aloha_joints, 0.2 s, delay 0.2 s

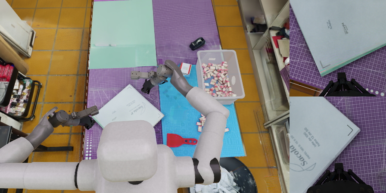R joints 61 26 -73 -67 15 32 59, 490 -27 60, 2 48 -88, 100 -7 -1, 0. L joints -35 86 67 -116 -39 26 -34, 307 256 50, 18 -44 -88, -93 -37 0, 0. Camera -47 -38 1233, 39 0 -92, -4 -100 -2
[-0.619, 1.502, 1.177, -2.029, -0.678, 0.461, -0.594, 0.00, 1.064, 0.447, -1.279, -1.164, 0.267, 0.566, 1.034, 0.00]

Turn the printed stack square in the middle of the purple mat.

[-0.715, 1.353, 1.135, -1.918, -0.572, 0.529, -0.768, 0.00, 0.951, 0.633, -1.227, -1.535, 0.311, 0.759, 0.913, 0.00]
